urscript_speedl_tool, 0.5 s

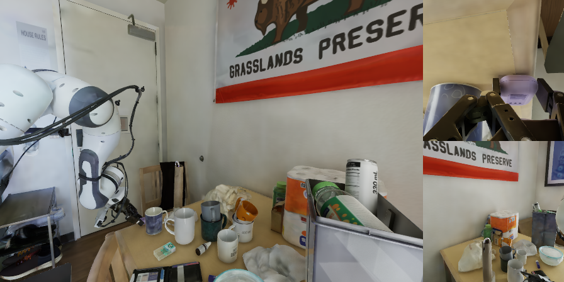R -348 501 795, 55 79 29, -46 -1 89, 45. Camera 517, 0 12 99, 100 -1 0

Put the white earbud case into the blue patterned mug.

speedl(in_tool([-0.063, 0.002, -0.080, 0.04, 0.05, -0.42]), a=5)
rq_move(240)
